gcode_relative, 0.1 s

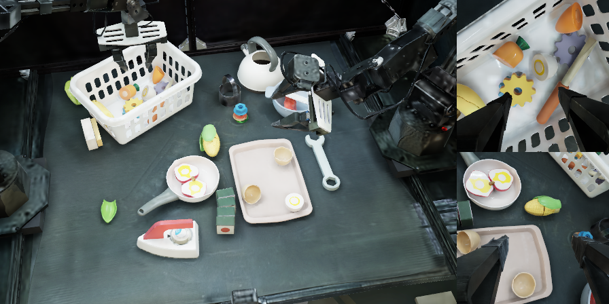R -21 -117 206, 32 74 -59, 94 -16 31, 53. L 260 151 124, 21 3 -98, 5 -100 -1, 40. Camera -703 98 927, 63 -11 -77, -17 -98 0

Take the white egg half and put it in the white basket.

T1 G91 G1 X0.0 Y0.0 Z0.0 A0.0 B0.0 C0.0 S54.3
T2 G91 G1 X-0.1 Y0.5 Z4.9 A0.0 B0.0 C0.0 S40.4
